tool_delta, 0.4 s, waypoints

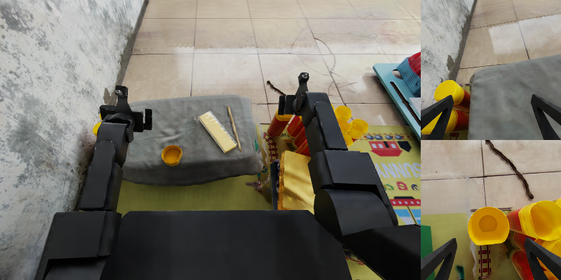R 310 562 460, 7 83 55, 100 -2 -8, 82. L -262 497 396, -10 50 86, 99 17 2, 99. Base. Camera 775, 0 87 49, 100 0 0

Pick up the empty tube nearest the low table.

R505501506500496501494 L499500500500500500500 B500500501
